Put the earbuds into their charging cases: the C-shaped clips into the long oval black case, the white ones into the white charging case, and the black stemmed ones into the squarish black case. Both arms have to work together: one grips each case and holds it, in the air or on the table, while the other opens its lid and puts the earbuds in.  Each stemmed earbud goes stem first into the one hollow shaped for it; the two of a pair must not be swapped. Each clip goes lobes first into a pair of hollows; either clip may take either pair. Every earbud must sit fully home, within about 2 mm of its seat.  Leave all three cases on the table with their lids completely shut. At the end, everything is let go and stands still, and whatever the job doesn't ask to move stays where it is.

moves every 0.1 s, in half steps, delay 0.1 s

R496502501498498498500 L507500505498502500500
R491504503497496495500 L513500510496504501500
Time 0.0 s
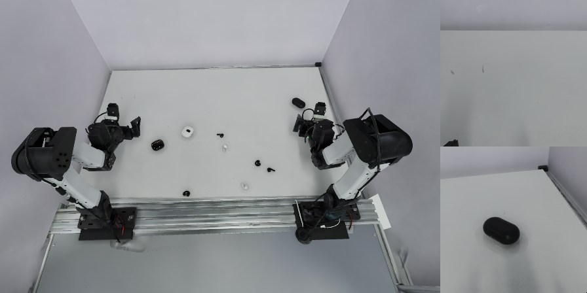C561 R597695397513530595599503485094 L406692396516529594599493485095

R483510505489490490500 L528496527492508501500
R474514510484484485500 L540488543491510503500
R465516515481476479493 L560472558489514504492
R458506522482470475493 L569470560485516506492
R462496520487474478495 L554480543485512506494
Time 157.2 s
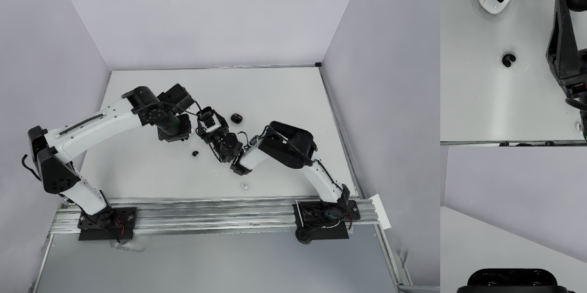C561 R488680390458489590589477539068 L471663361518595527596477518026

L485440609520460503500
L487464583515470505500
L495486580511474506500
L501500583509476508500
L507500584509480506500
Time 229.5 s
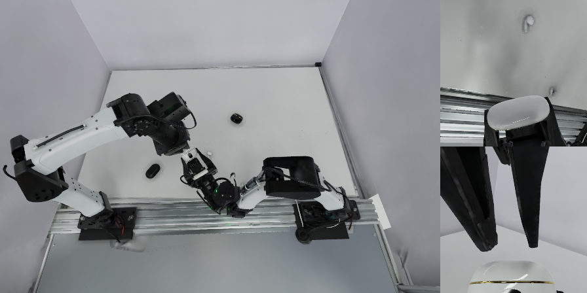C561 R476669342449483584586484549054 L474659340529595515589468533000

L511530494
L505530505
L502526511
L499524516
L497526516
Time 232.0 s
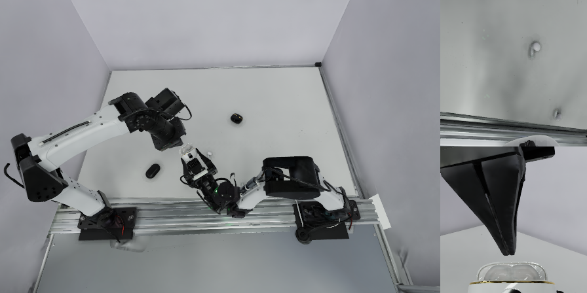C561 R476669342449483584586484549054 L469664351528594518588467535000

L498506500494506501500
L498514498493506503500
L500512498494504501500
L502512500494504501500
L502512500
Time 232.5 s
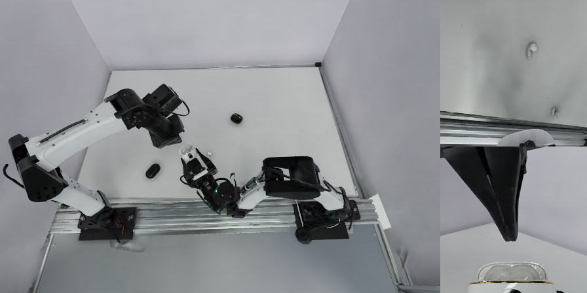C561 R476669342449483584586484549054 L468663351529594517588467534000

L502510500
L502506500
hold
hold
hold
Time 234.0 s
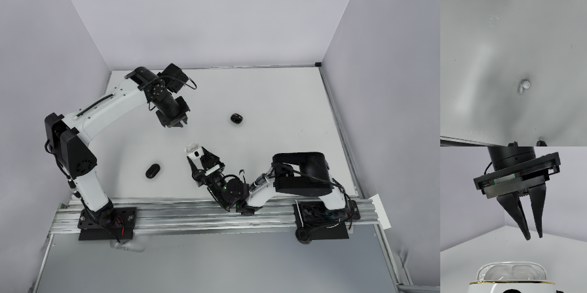C561 R481668342443484581582503558054 L470670374522597511585476546018

R514514512494498501490 L531554509484508510505
R513512510 L538556492484512512505
R513512510 L551558486484516510500
R514512512499502496490 L556572477482518511500
R513510510499502494490 L556576464482520513500
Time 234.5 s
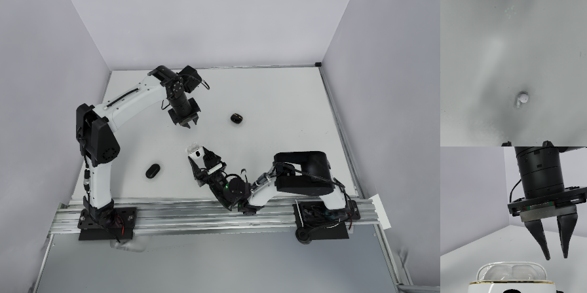C561 R482668342442484580580506559054 L477683377516599501589485543023

R507506507 L550570464482518511500
R502502502 L535548469486514510500
L526538474489510508507
L520530475491510507507
L520530475491508507505
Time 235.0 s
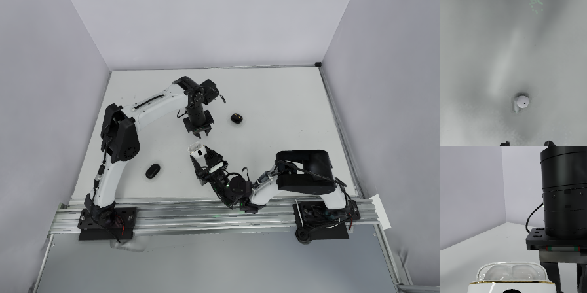C561 R483669343443486581581505558054 L485694373511599492593493536029

L516530474491508507500
L514526474493508507500
L512520474493508505500
L512516476493506505500
L511514480495506505500
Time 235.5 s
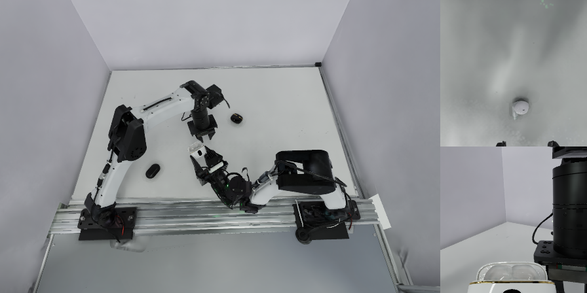C561 R483669343443486581581505558054 L487698372508599488594496533030

L509518479493504505500
L508518477493504505500
L503512478495504505500
L503506482495504503500
L503502482
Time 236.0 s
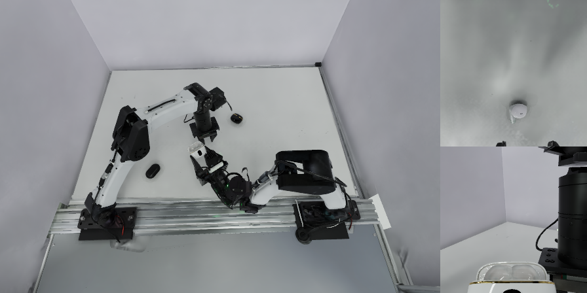C561 R483669343443486581581505558054 L488701371507599487595498532030

L503502484
L501502484
L500502486
L500502488
L499502494
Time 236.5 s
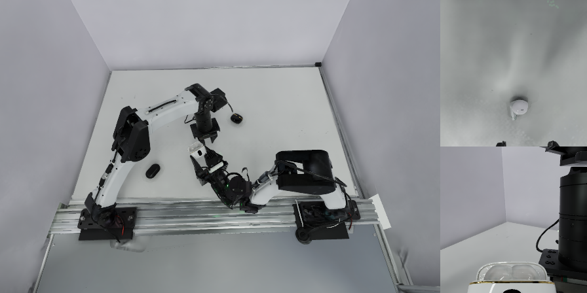C561 R483669343443486581581505558054 L489701370506599486595499531030

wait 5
L500506500
L500512498
L501528494
L500544490498498500500
L502552490
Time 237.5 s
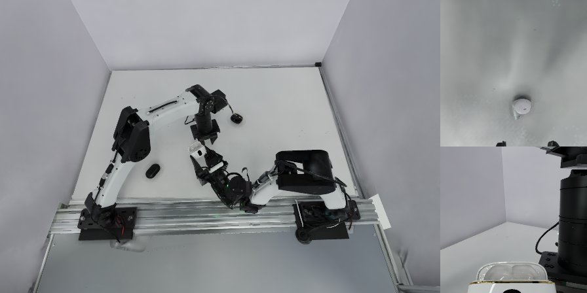C561 R483669343443486581581505558054 L488704368504599484595501531030

L507544493
L512534498505496495500
L512526500505496495500
L512520502505496495500
L512516504505496495500
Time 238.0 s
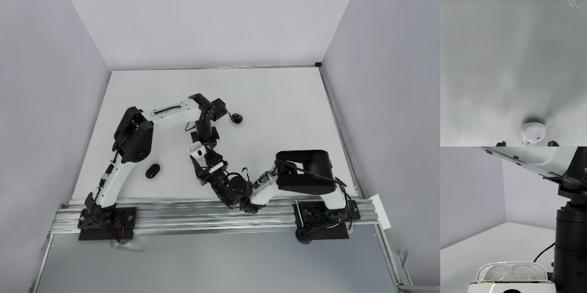C561 R483669343443486581581505558054 L488711366504598483595501530030

L508518501503496496500
L506520499
L506520499
L504520499
L504518499
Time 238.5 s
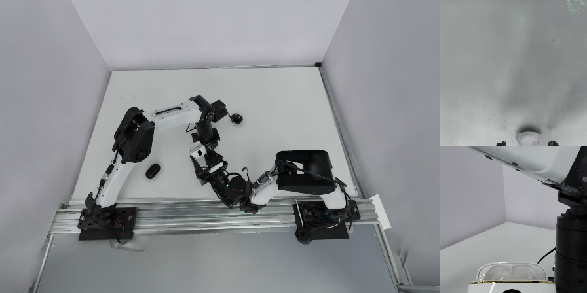C561 R483669343443486581581505558054 L489713367505599484595500530030

L502514498
L502512498
L503510496
L503510496
L502508498
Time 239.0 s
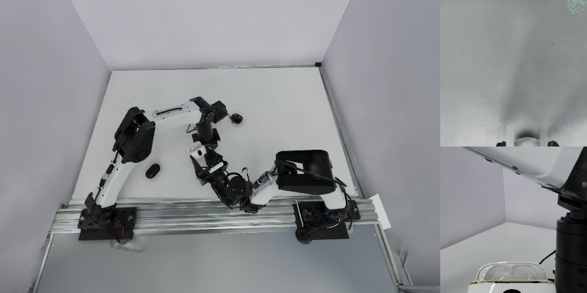C561 R483669343443486581581505558054 L489714366505599484595500531030

L502504500
hold
hold
hold
hold
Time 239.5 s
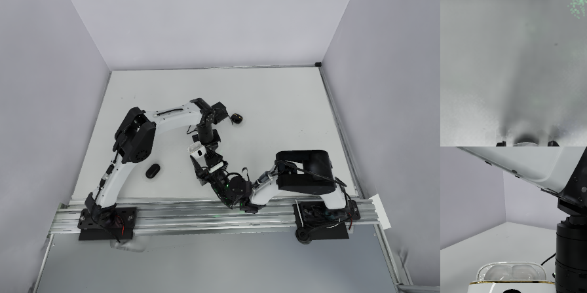C561 R483669343443486581581505558054 L489715366506599484595499532030

hold
L498500500500500500480
L498500500500500500480
L500500500500500500487
L500498500500500500494
L500498500500500500494
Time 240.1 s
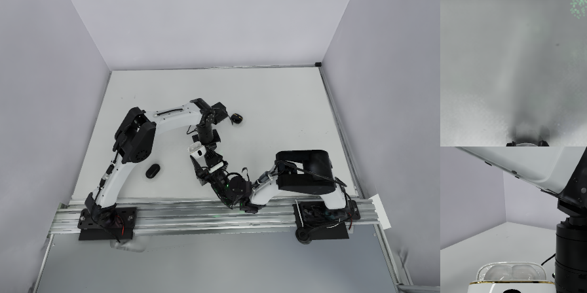C561 R483669343443486581581505558054 L489715366506599484595500532017

L500498500500500500494
L500492500500500500504
L500486500
L495470505502498500500
L490452513504496501500
R497502504500502500490 L478428523508492501500
R494504509502504498490 L473404532512488500500
R494504509503504496490 L474402538514488498500
R491512519506508491490 L462390549521484497500
R487524528506512485490 L453388555524482500500
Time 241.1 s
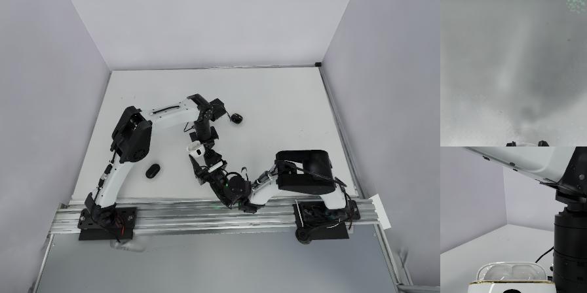C561 R482667343443484581581506558054 L486708368505599485593500536017

R484528536509514481490 L442388556526480502500
R484536548510518475490 L435390554528478502500
R483538554513520472490 L433392554528476502500
R483542558513524468490 L429392553528476504500
R489540545509518471490 L443416538521482505500
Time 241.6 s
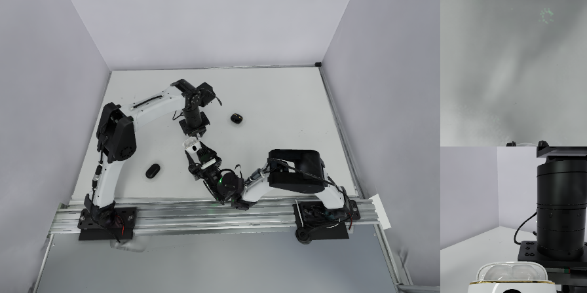C561 R478669350448483584585497552054 L477693376507600497588495546017

R491542541509518469490 L441418527523482508500
R491542541507518469490 L442410521527482510500
R489540541507518471490 L444406519527484508500
R494542538506516473490 L446396497532488513500
R499540532504514474490 L454402483532490517500
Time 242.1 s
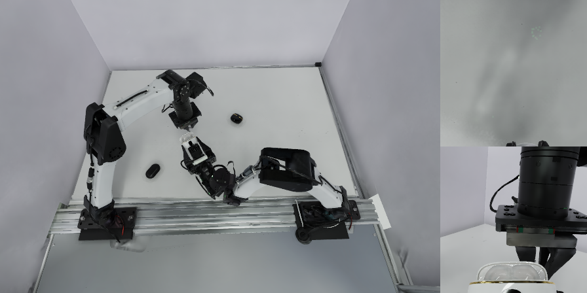C561 R475672356453484587588487545054 L470682378503600507585494553017

R502534525503510478490 L461418478529494519500
R503530521501508482490 L475434468525498518500
R503526517500506486490 L481450465523500518500
R502526514500506486490 L481458467521498518500
R502526512500506488490 L482458473520498513500
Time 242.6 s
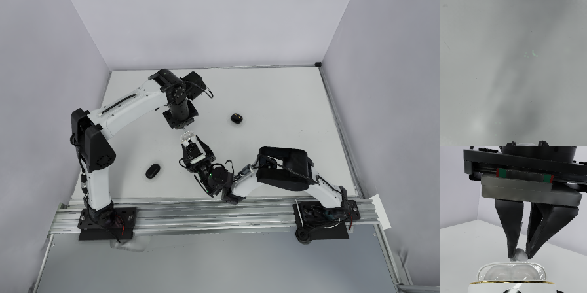C561 R475673357454484587588483543054 L468674372494598518585495552017

R502526512500506488490 L482460487518498511500
R502524511500506488490 L481464491517496509500
R505518509500504490490 L483470491515498506500
R503510507499504494490 L486470488515498506500
R502502502 L488470484515500505500
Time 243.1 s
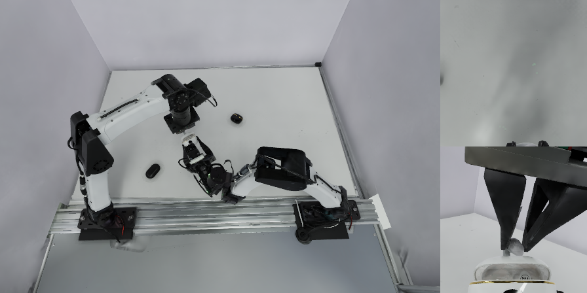C561 R475677359455487588588477541054 L468673368490597522586497552017

L489468492515500505500
L489472494512498502500
L495476493510498500500
L495476493508500499500
L495476493508500499500
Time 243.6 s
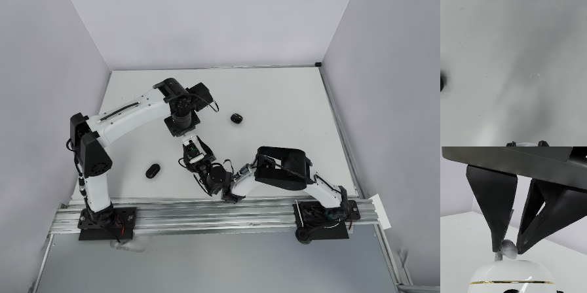C561 R475677359456487589588477541054 L468673367487596525585498552017

L495472495507500497500
L494472497507500497500
L494472497507500497500
L495472495507500497500
L494474497507500497500
L495476495507500497500
L497484495
